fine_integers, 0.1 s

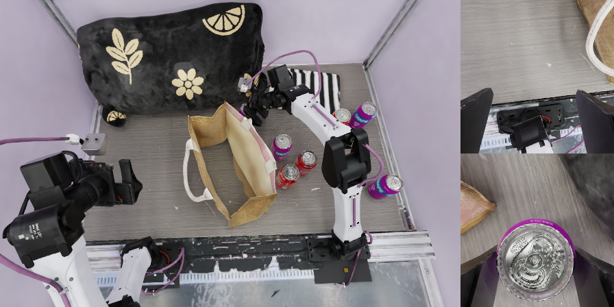R 481 -36 86, 20 75 -63, 96 -28 -3, 66. L 170 307 298, 62 -15 -77, -9 -99 12, 85. Camera -1 36 910, 37 0 -93, -4 -100 -2
48077,-3617,8586,-19532,-14502,-9048,6628,17044,30716,29843,28276,-740,9997,8536

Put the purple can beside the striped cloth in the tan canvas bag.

47699,-3812,15552,-19812,-14319,-9236,5006,17053,30718,29848,28275,-741,10004,8560
